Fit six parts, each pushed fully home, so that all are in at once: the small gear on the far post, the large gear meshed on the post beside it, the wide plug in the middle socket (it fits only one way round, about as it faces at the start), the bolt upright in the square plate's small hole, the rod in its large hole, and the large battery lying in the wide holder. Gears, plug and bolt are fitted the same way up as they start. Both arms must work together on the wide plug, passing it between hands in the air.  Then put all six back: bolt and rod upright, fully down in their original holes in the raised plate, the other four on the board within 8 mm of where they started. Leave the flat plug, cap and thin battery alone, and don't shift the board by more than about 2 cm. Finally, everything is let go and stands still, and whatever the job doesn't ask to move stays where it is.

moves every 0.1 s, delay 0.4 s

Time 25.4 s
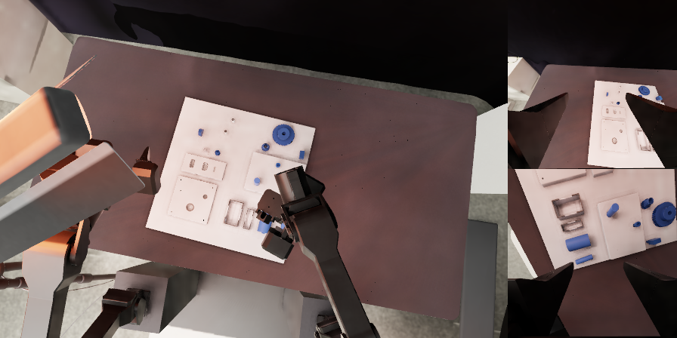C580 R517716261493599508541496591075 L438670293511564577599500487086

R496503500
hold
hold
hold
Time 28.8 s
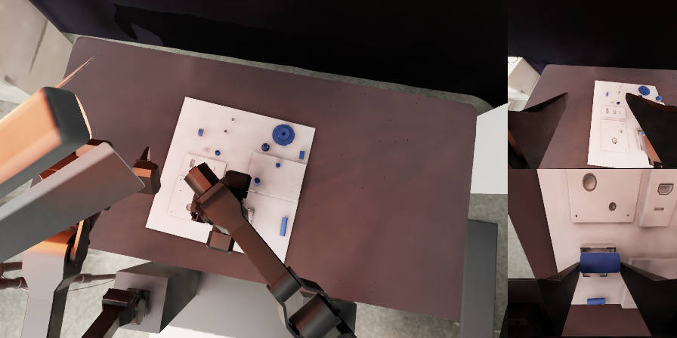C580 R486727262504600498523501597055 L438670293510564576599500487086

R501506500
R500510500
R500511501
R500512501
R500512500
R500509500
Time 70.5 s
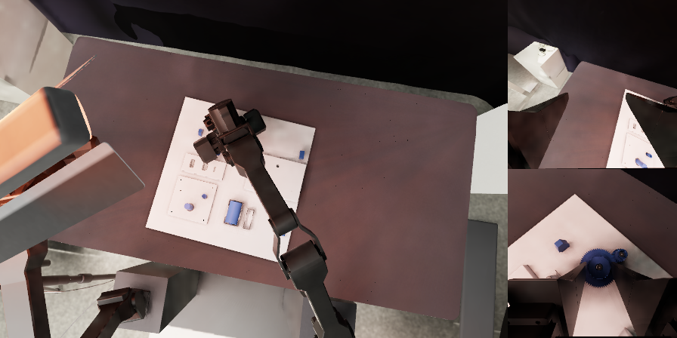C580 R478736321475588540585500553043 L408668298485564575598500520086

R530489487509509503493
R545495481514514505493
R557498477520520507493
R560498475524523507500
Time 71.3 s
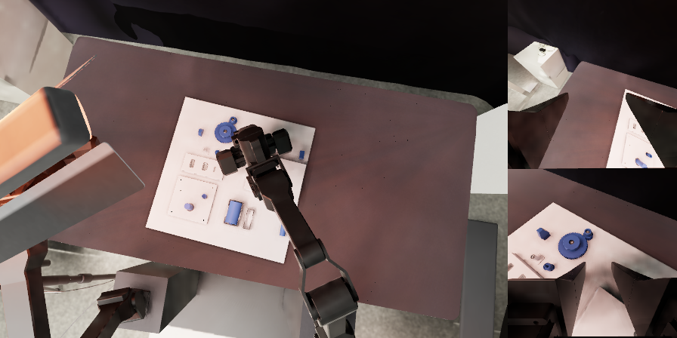C580 R497730312480575563594498533035 L408668298485564575598500520086

R538502483512514501500
R523506490507508501500
R509506496502503501500
R503504498
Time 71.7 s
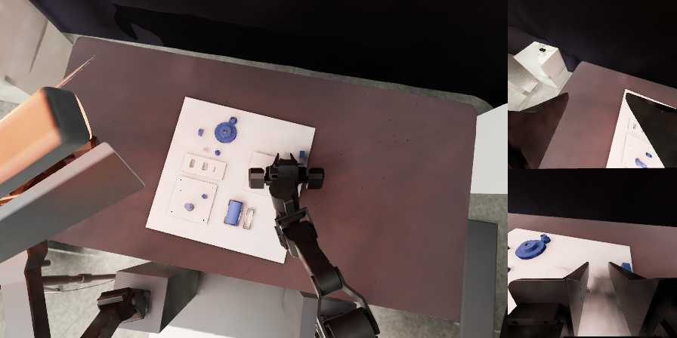C580 R521729303502549587600498499027 L408668298485564575598500520086

hold
hold
hold
hold
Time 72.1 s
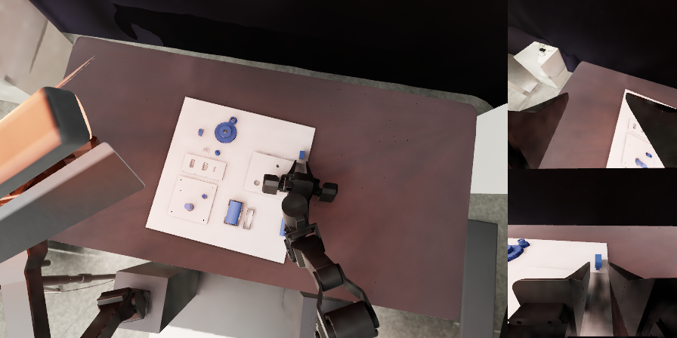C580 R530731300511541591599499489025 L408668298485564575598500520086

R500502506501501499500
R501505512
R501504511
R501503506
R500502502500501500481
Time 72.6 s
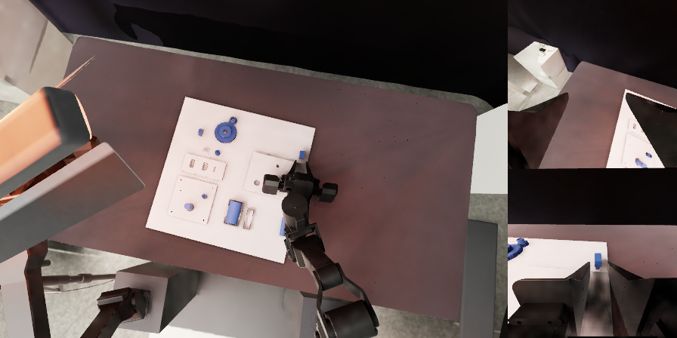C580 R530731300511541590599499488025 L408668298485564575598500520086

R500501501500501500481
R500500500500500500492
hold
hold
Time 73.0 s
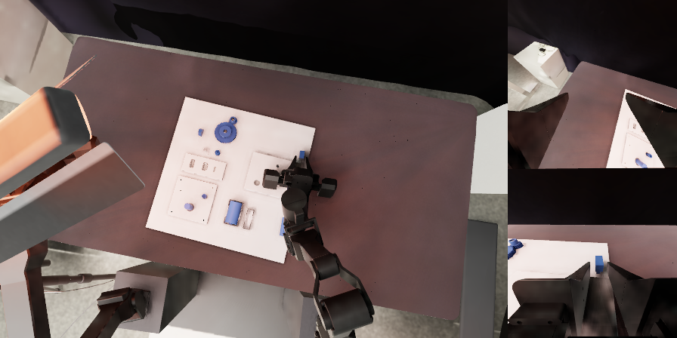C580 R530733303512541591599499487020 L408668298485564575598500520086

hold
hold
R498492500 L508505500499501499495
R496482500 L516509501498502499495
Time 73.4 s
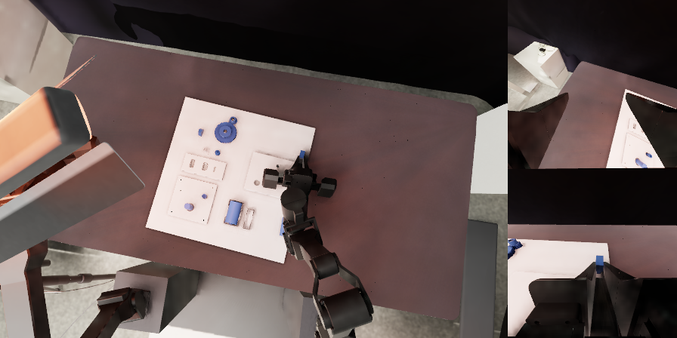C580 R531733303512540591599499487009 L408668298485564575598500520086

R476479497500494500500 L535521502494503497487
R458481494500489500500 L549530502491504495491
R440484491501484501500 L559537502487502494483
R432486490501482501500 L560539502484500493491
R428487489500482500500 L562538502481497494483
R430487490500483500500 L561538502480496495492
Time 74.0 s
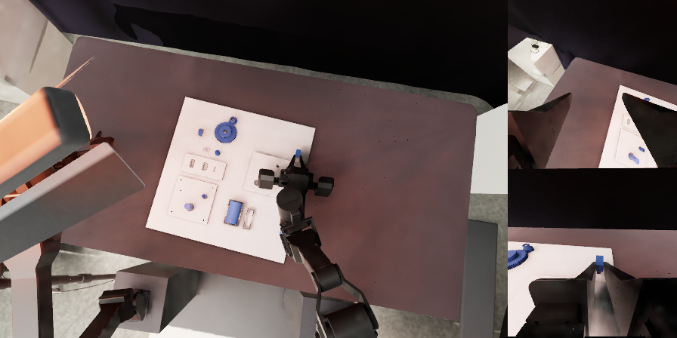C580 R524727302508541591600498492009 L418674298490568572599498516071

R445490492500487500500 L562538502480496497482
R459493494500490500500 L561538502480495497491
R477495497500495500500 L562538502481496499488
R488497499 L561538502483497500500
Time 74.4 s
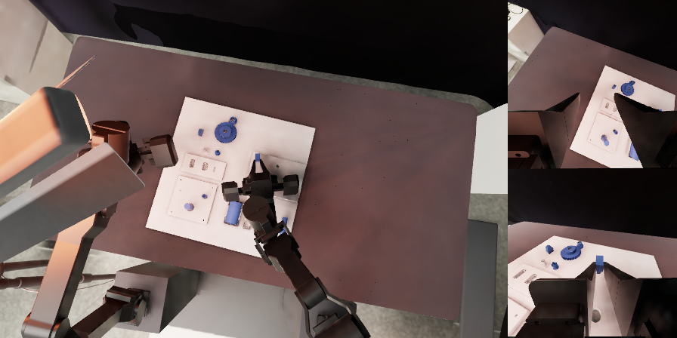C580 R497722298485541590599499516009 L442689299495584554598494518046

R496499500 L552532502488499500500
L543526502491500500500
L527515502495501500500
L515509501
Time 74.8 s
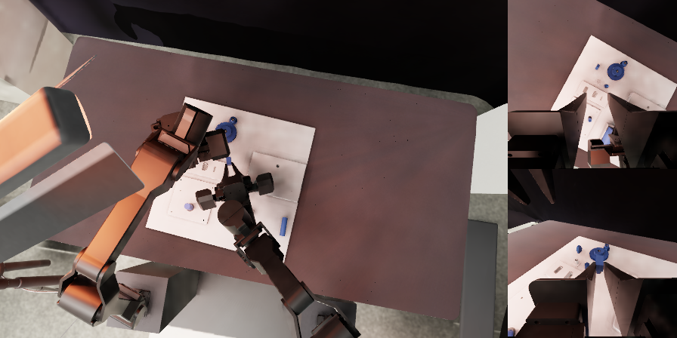C580 R482719295474541588596499529009 L467704299494595530597498525027

L505503500
hold
hold
hold
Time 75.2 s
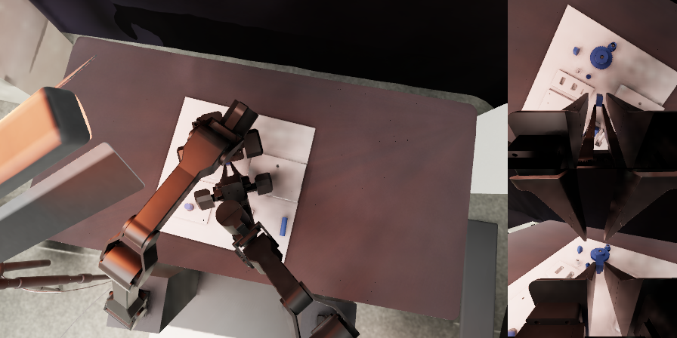C580 R482719295474541588596499528009 L482713299493598519597502525026

L501506499500501500500
L501513498501503499500
L502516498502504499500
L503515498503504498500
L502510498502503499500
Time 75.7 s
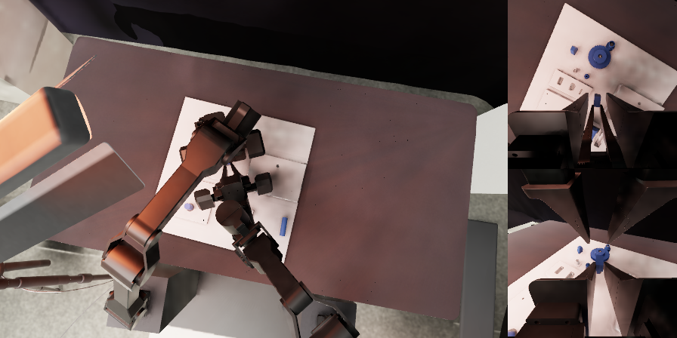C580 R482719295474541588596499528009 L483714299493598519597502524026

L500506499
L501501500501500500479
L501500500501500499480
L500499500500500499492
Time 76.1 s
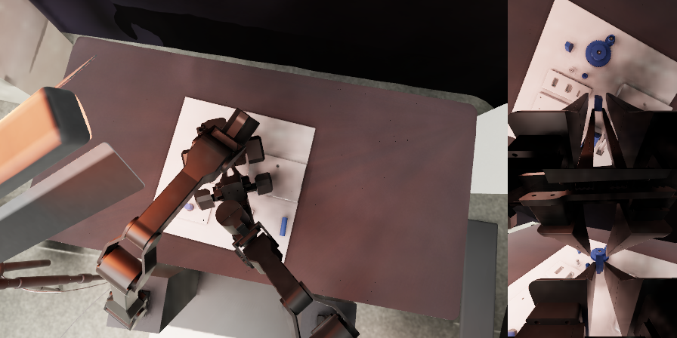C580 R482719295474541588596499528009 L483720298496598521598500520026

L500500500
hold
hold
hold
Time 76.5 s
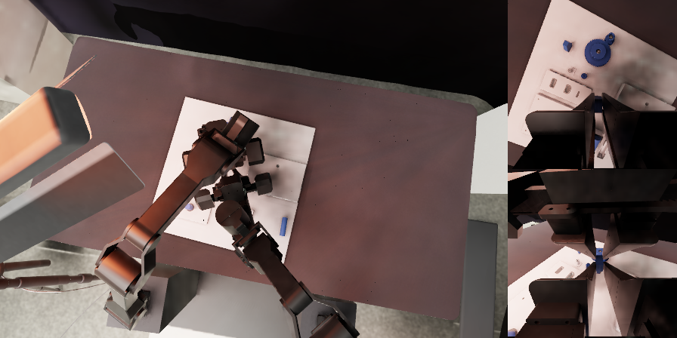C580 R481719295474541588596499528009 L483721298496597522598500519009

R500500500500499500518
R500499501500499500518
R502496492500499500512
R504493483
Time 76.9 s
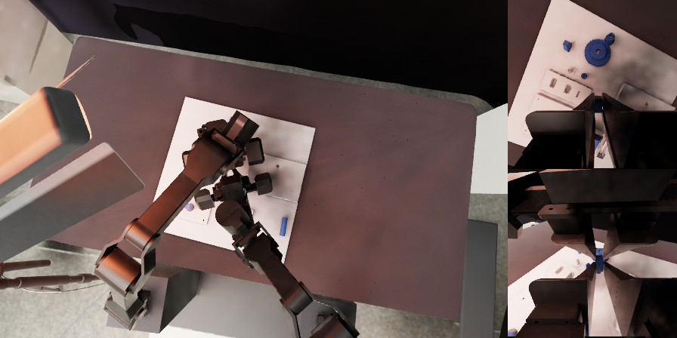C580 R481719295474541588596499528009 L483721298496597522598499519009

R508491471500498500500
R512489463500497500500
R513494465492489491513 L491504500500506501500
R513500472484482482513 L481507500500512502500
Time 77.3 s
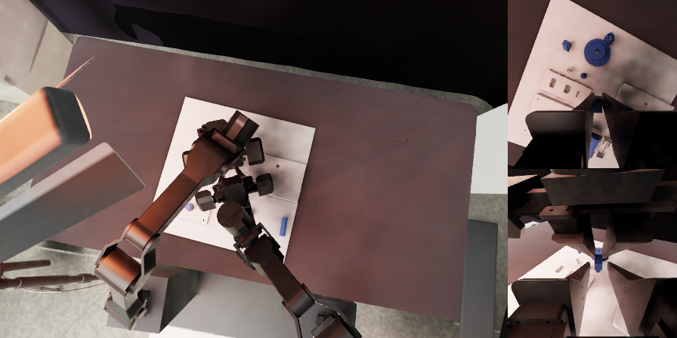C580 R482718293474541587596499529026 L483721298497597522598499519009

R514504474476474475518 L468513500500527504500
R515506473473471471511 L460517500499538505500
R516505474471469469518 L468521500499527503500
R516505474471469469509 L483523500499511501500
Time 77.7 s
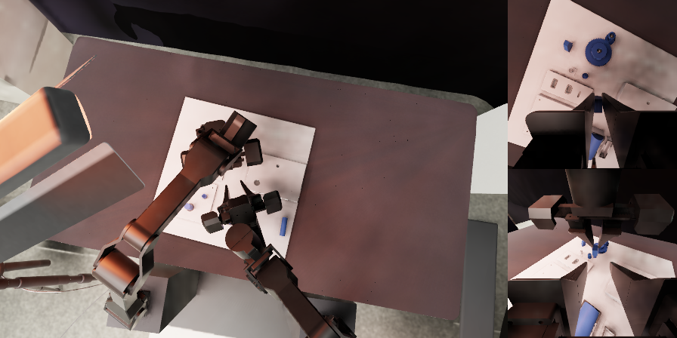C580 R487715280469548582592495538038 L481722298497597522599500515009

R516504474472469470516 L496516499
R516505473472470471508 L498508500
R514504477479477477506 L500503500
R513502481485484484500
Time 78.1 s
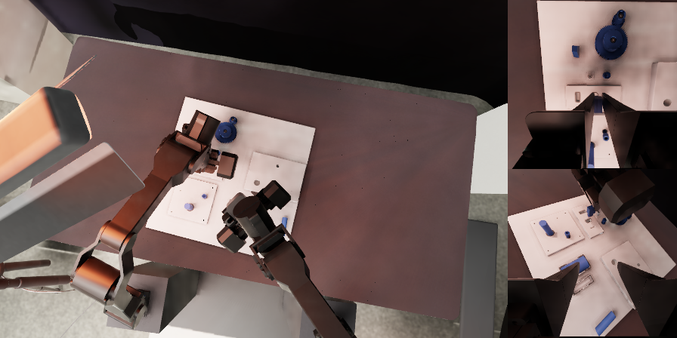C580 R493718268471586542564485575062 L468729298502598520597503477009

R508501490492491491500
R504501495496496496500
R501501498
hold
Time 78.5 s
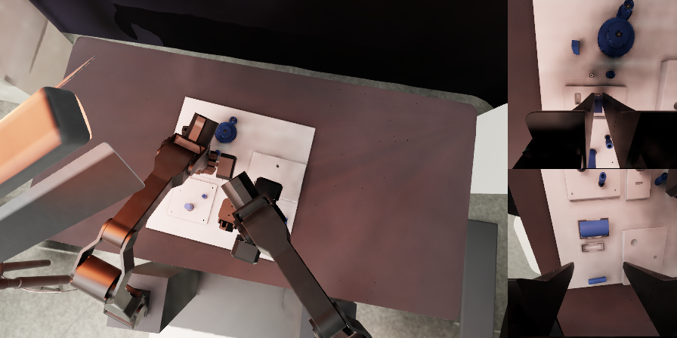C580 R500719258497600504529497596074 L467732298502598520597502477009

hold
hold
L500503499501501500500
L500504499
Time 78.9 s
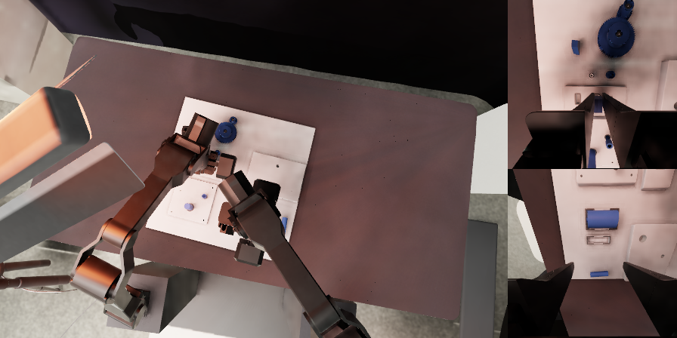C580 R502720256503600498523501597074 L467732298502598520597502477009

L500509499
L500511500
L500510500
L500506500
L500502500
hold
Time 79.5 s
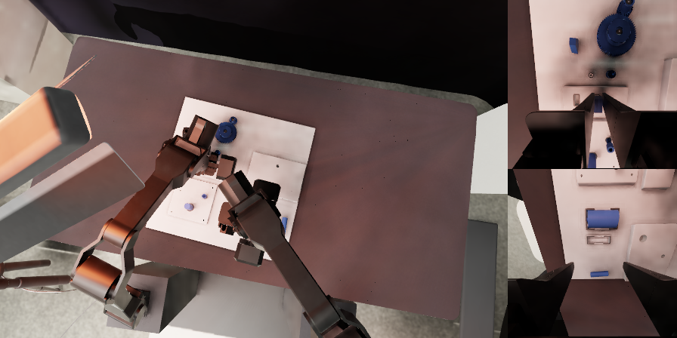C580 R502720255503600498523501597074 L467734297503598521597502476009

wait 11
L500501499500501500518
L500501499500501500518
L500491500500500500511
L499480499
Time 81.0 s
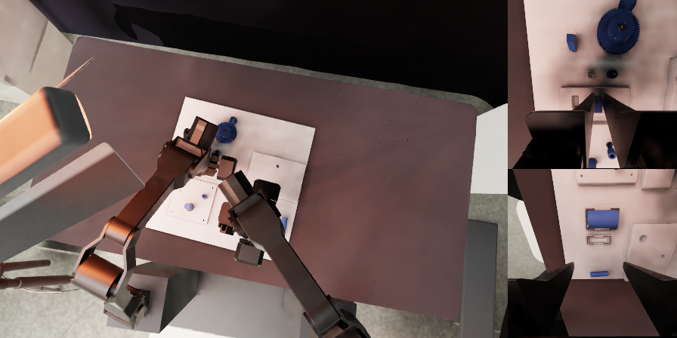C580 R502720256503600498523501597074 L467736297503598521597502476009

L495462500501499500500
L490451499502498499500
R493503503 L473449499506495498515
R486507506500499500500 L458453499510492497515
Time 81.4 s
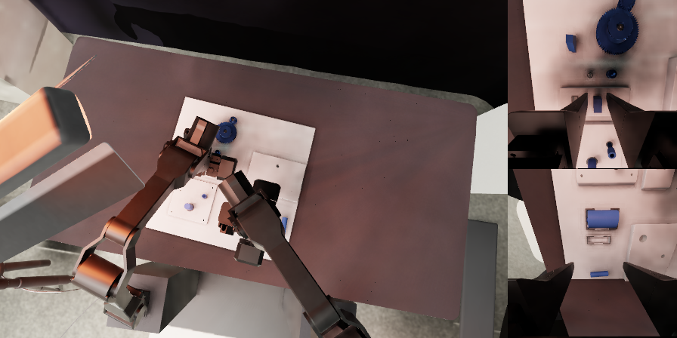C580 R502720256503600498523501597074 L468734297503598521597502475027

R471514512 L449454499515490496519
R460519517 L449453498517490497510
R465521515 L449453498519491498519
R476520510 L449453499520491498511
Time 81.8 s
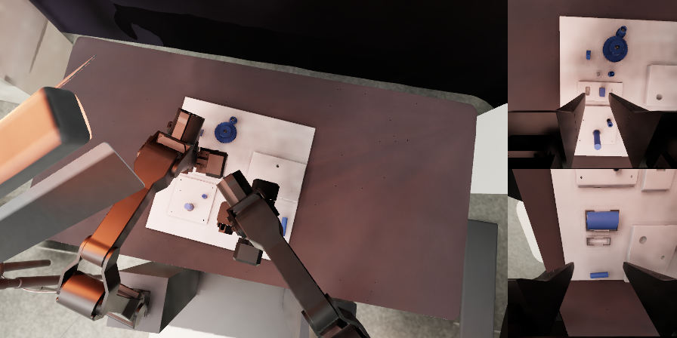C580 R499721256503600498523501597074 L458714297504596528598501483044

R489518505 L449452499520490499519
R496515502 L449452499520489500511
R500510500 L449453497518489501513
R501506500 L449454497516489502505
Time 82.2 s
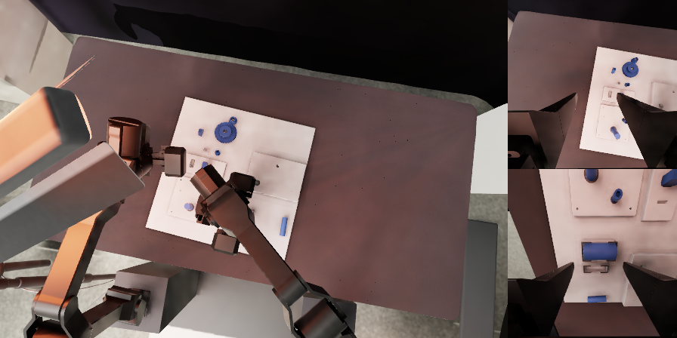C580 R488728261503600498522501598074 L440698298502587549600500495064

R500503500500500500474 L459461498511491502500
R500502500500500500474 L468470499508493502500
R500500500500500500488 L481481499505496501500
R500500499500500500493 L489490499502497500500
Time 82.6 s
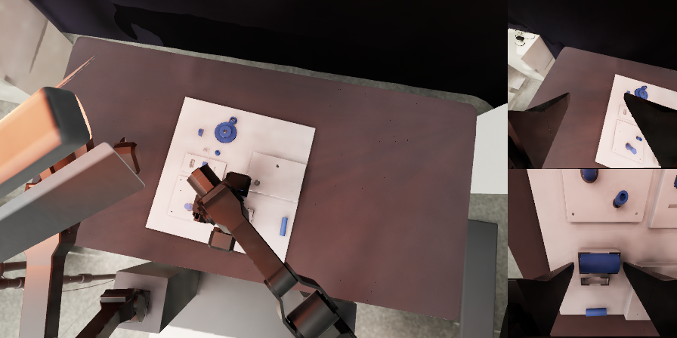C580 R486733262503600498522501598074 L420680298493572569599500511083

R500500499500500500493 L496495500
R501501500500500500493 L499498500
hold
hold
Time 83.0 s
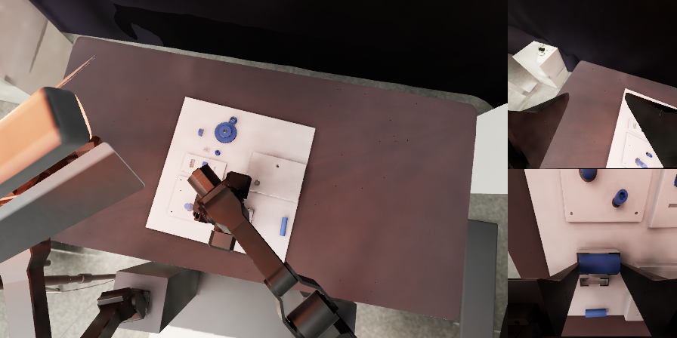C580 R486734262503600499522501598055 L408669298485564575598500520085

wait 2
R500496500
R500492500
R500486500
R500481500
R505483499
R511487498
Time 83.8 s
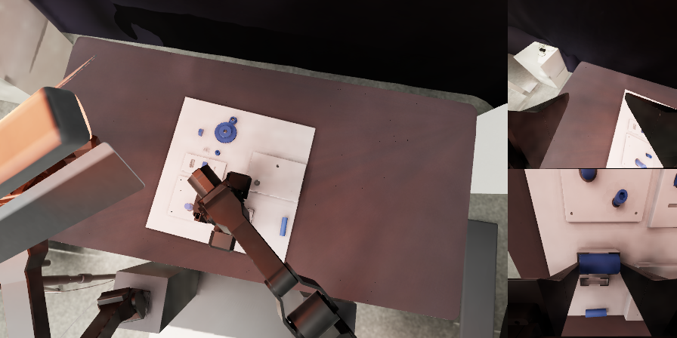C580 R486733262503600499522501597055 L408668298485564575598500520085

R527494493
R540499489500498500490
R543502488
R539501489501499500504
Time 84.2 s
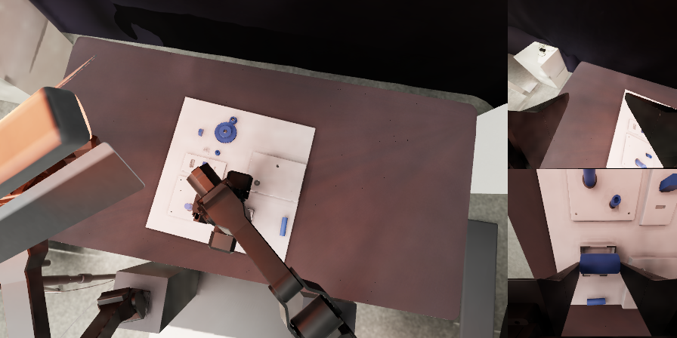C580 R487727262503600498523501597055 L408668298485564575598500520085

R524510493
R511519498
R502517500
R500510501
